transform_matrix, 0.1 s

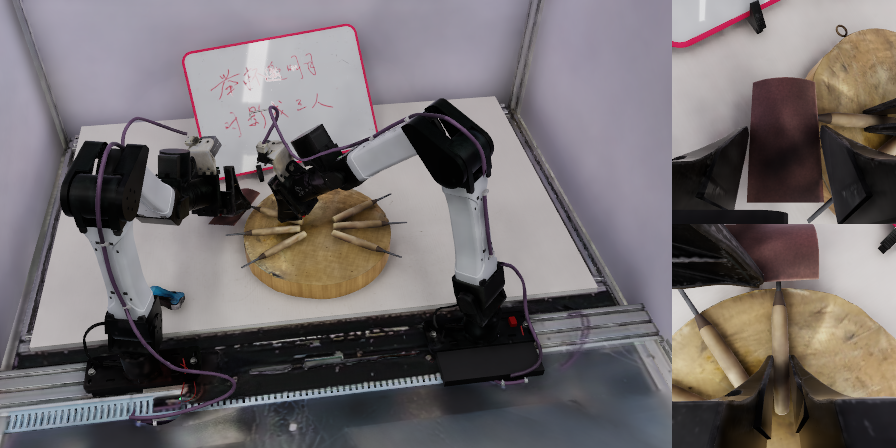R 323 33 63, 41 64 -65, 84 -54 0, 15. L 364 137 69, 68 -58 -44, -49 -81 31, 66. Camera -739 62 1041, 72 -10 -69, -13 -99 0
right matrix: 0.350 0.841 0.412 0.323 0.545 -0.540 0.641 0.033 0.762 0.000 -0.648 0.063; gripper: 0.015
left matrix: 0.537 -0.494 0.684 0.364 -0.009 -0.814 -0.581 0.137 0.843 0.306 -0.441 0.069; gripper: 0.066

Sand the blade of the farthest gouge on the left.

right matrix: 0.400 0.841 0.364 0.309 0.591 -0.540 0.599 0.020 0.700 -0.024 -0.713 0.040; gripper: 0.000
left matrix: 0.476 -0.501 0.723 0.399 0.047 -0.806 -0.590 0.114 0.878 0.315 -0.360 0.070; gripper: 0.046
